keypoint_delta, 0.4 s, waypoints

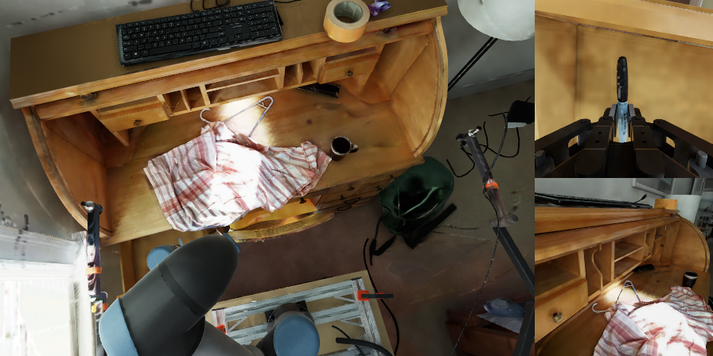R -317 1157 100, -6 99 13, -91 0 -41, 11. Camera 1260, 0 94 33, 100 0 0

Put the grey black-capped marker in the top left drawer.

R498526501491500496510500505
